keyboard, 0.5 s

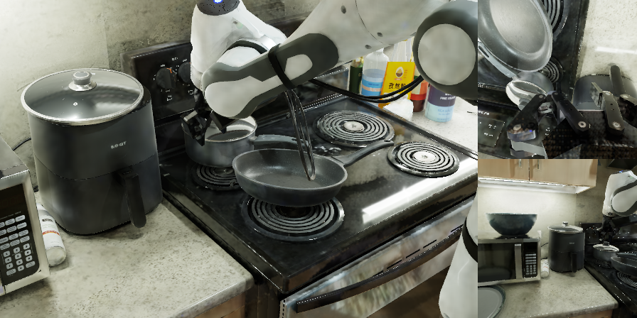R -55 575 1104, -6 91 40, -78 20 -59, 52. Camera 791, 0 50 87, 100 0 0

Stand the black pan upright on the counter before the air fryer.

> d25 f20 w1 k1 e1 l2
